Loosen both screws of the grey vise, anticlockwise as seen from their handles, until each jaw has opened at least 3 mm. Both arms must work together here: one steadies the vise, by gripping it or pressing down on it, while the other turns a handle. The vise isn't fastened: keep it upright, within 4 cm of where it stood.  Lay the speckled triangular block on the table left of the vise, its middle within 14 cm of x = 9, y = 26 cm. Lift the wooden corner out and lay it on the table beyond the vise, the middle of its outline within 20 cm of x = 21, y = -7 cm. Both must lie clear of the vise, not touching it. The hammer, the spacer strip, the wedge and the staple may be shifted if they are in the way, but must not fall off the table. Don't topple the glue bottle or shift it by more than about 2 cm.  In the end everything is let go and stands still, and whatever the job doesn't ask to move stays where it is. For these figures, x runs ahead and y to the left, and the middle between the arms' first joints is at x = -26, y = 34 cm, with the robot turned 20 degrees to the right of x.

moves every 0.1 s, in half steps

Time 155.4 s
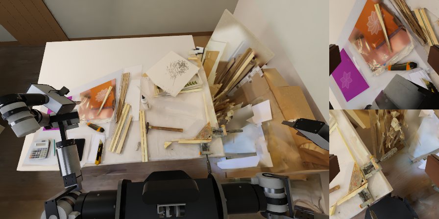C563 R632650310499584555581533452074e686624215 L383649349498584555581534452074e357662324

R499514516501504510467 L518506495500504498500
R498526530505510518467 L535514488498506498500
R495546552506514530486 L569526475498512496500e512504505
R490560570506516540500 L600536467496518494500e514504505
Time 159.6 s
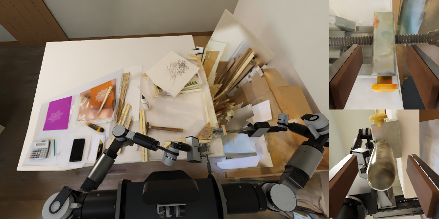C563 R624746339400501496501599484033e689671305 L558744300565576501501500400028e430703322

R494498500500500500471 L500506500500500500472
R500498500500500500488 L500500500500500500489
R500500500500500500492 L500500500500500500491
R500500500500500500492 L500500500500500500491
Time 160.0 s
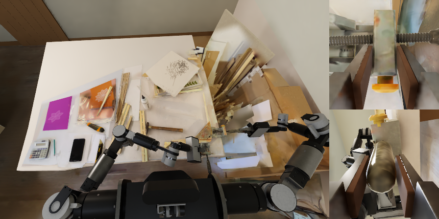C563 R623746339400501496502599484021e689671305 L558744300565576501501500400019e430703322

R500500500500500500492 L500500500500500500490
hold
hold
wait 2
R500500500518500501490
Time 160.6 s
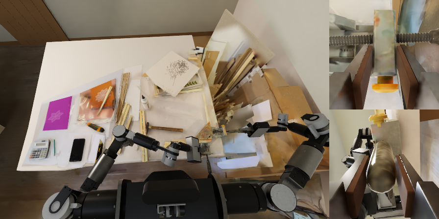C563 R623746339400501496501599487021e689671305 L558744300565576501501500400019e430703322

R500500500536500502490
R500500500562500503490
R500500500584498502490
R500500500602498503490
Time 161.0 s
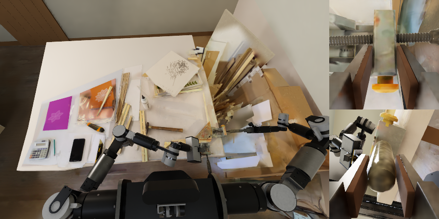C563 R623746339400501495499591540021e692672301 L558744300565576501501500400019e430703322

R500500500614500506490
R502500500616500506490
R502500500618500504490
R500500500618500504490
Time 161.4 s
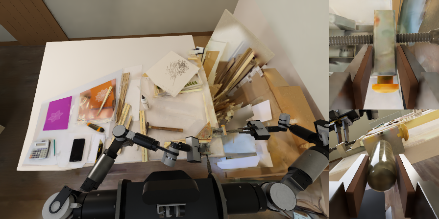C563 R623746339400501496496524597022e696676295 L558744300565576501501500400019e430703322

R500500500616498506490
R502500500616498506490
R502502502616500504490
R500502502618500504490
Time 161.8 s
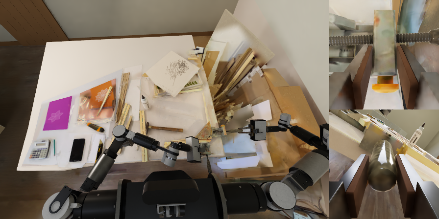C563 R623746339400501495496438578021e699679291 L558744300565576501502499400019e430703322

R500500500618500506490
R502500500616500506490
R502500500616500506490
R500500502616500504490
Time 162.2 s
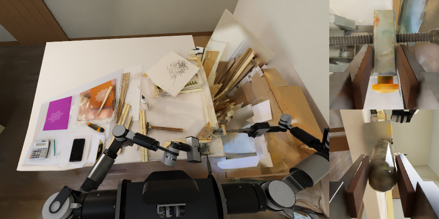C563 R623746339400501495499400498021e701682287 L559744301565576501502500400019e430703322

R500500502616500504490
R502500500618498506490
R502500500618498506490
R500500500616500506490
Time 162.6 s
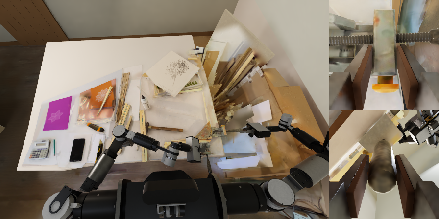C563 R624746339400501495503440420021e702685284 L559744301565576501501500400019e430703322

R500500500616500506490
R502502500602500503490
R500500500586500502490
R500500500560500503490
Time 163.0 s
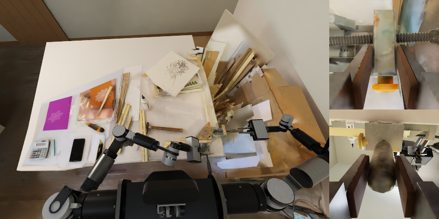C563 R624746339400501496504508400021e703687282 L558744300565576501501500400019e430703322

R500500502540500502490
R500500502520500501517
R500500500504500500517
R500500500500500500508
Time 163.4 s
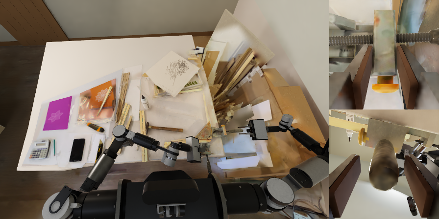C563 R624746339400501496504521402037e703687282 L558744300565576501501500400019e430703322

hold
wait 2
R500500500476500499500
R500500500454500498500
R500500500424500496500
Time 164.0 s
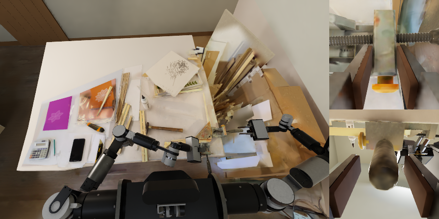C563 R624746339400501496504494400037e702686283 L558744300565576501501500400019e430703322

R500500500396502497500
R500500500374502496500
R500500500358500495500
R498500502354500493500
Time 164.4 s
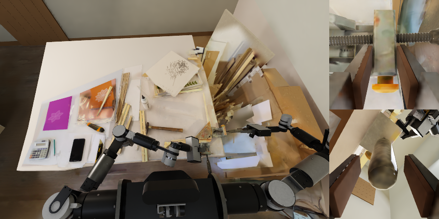C563 R624746339400500496502412452037e700682287 L558744300565576501501500400019e430703322

R498500500354500493500
R500498500352500494500
R500500500354500495500
R500502500354500493500
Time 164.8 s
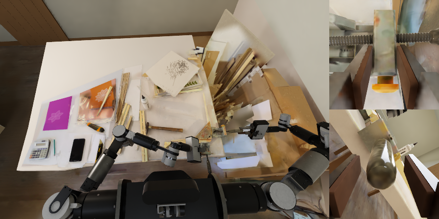C563 R624746339400500496497420560037e697677295 L558744300565576501501500400019e430703322

R500500502354500493500
R498500502354502493500
R498500500354502493500
R500500498372500496500
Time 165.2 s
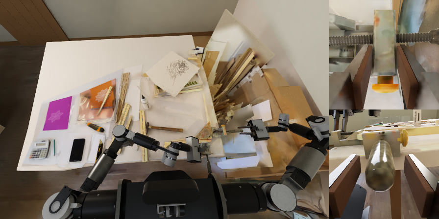C563 R624746339400501496496519598037e691672303 L558744301565576501501500400019e430703322

R500502500392500497500
R500502500424500496500
R500500500450500497500
R500500500476500499476
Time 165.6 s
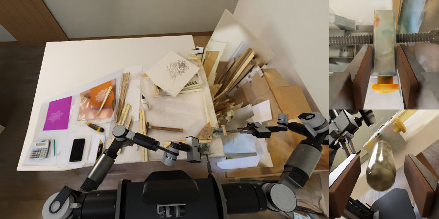C563 R624746339400501496497566575030e687670307 L558744300565576501501500400019e430703322

R498500500496500500476
R500500500500500500490
R500500500500500500492
R500500500500500500492
R500500500500500500492
R500500500518500501490
